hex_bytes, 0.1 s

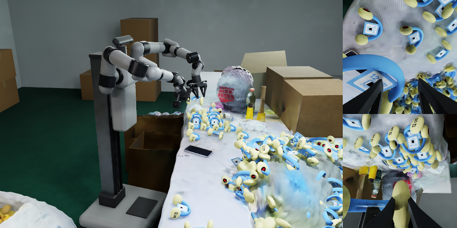R 103 574 1827, 44 72 54, -81 6 58, 13. L 182 557 1849, 24 96 -16, 86 -14 48, 43. Camera 820, 0 34 94, 100 0 0

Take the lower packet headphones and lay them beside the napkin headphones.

800800800800800800EB67FC7E7772807804809839
